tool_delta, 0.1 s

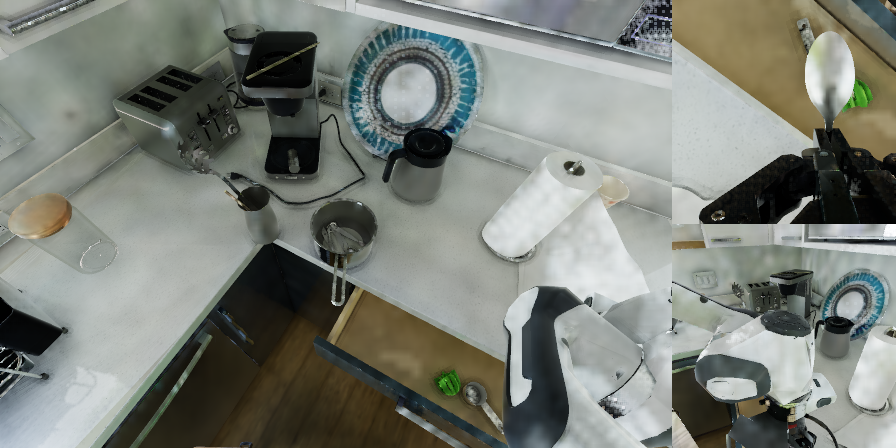R 384 662 103, 0 100 0, -99 0 -15, 7. Camera 763, 0 83 56, 100 0 0

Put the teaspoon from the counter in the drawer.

R534487506500500493493
